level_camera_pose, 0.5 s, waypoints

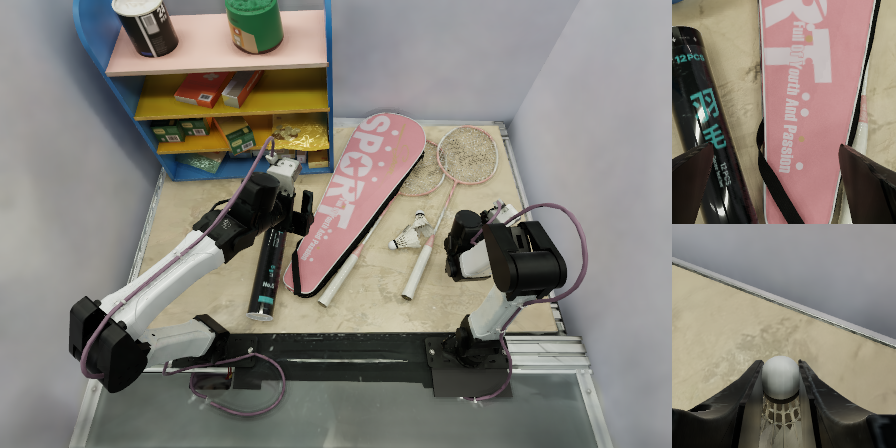R 448 876 469, 89 12 44, 45 -3 -89, 22. L -101 753 452, 38 59 71, 91 -13 -38, 86. Camera 954, 0 87 49, 100 0 0
R612719367589512544545497411022 L475688363538559571591487462086

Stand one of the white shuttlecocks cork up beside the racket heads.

R612721368589512545545499411016
